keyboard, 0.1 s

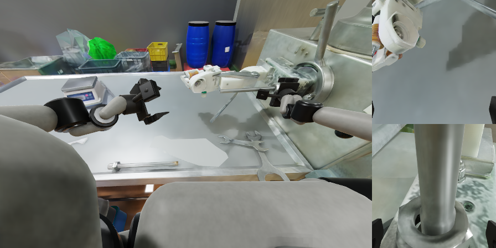R 446 296 524, 24 20 95, -4 -98 21, 83. L -88 247 355, 69 34 64, 32 64 -70, 89. Base. Camera 566, 0 72 70, 100 0 0

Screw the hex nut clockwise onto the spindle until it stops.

R> a2 k4
